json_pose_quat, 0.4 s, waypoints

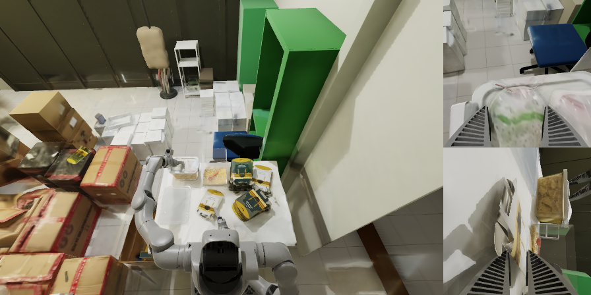R 370 50 38, 89 31 -34, 33 11 94, 26. L 744 357 141, 54 -14 -83, -17 -98 6, 84. Camera -113 -15 1388, 63 0 -78, -2 -100 -2
{"right": {"position": [0.370, 0.050, 0.038], "rotation": [0.331, 0.476, 0.667, 0.467], "gripper": 0.026}, "left": {"position": [0.744, 0.357, 0.141], "rotation": [0.053, 0.954, -0.075, 0.286], "gripper": 0.084}}

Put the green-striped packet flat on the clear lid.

{"right": {"position": [0.340, 0.035, 0.044], "rotation": [0.300, 0.488, 0.696, 0.433], "gripper": 0.034}, "left": {"position": [0.742, 0.357, 0.158], "rotation": [0.055, 0.954, -0.073, 0.287], "gripper": 0.076}}
